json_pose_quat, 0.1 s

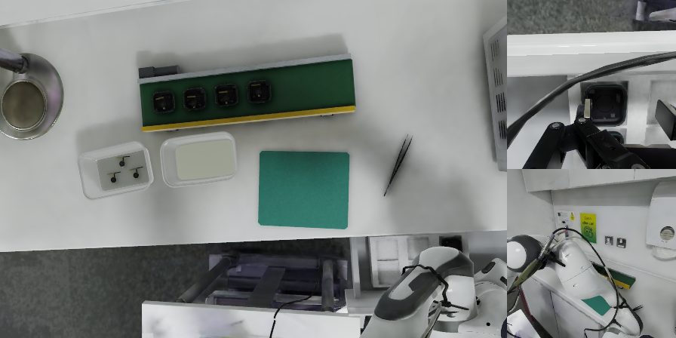R 279 -508 -126, -1 4 -100, -5 100 4, 68. Camera 549 -210 917, -1 17 -99, 0 -99 -17
{"arm": {"position": [0.279, -0.508, -0.126], "rotation": [0.005, 0.025, -1.000, -0.018], "gripper": 0.068}}

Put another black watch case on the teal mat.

{"arm": {"position": [0.281, -0.524, -0.138], "rotation": [0.003, 0.036, -0.999, 0.000]}}
